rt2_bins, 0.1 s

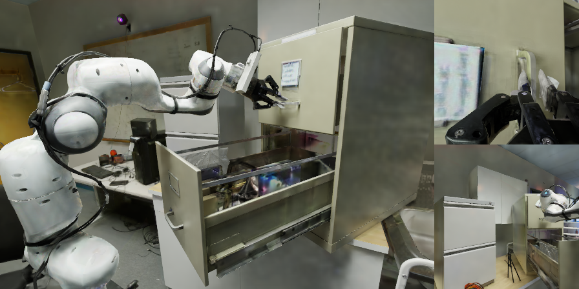R 620 -334 540, 50 -74 -45, -46 22 -86, 12. Camera -165 -553 590, 81 53 -24, 54 -84 -5

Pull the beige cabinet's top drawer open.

0 116 134 128 128 128 128 255
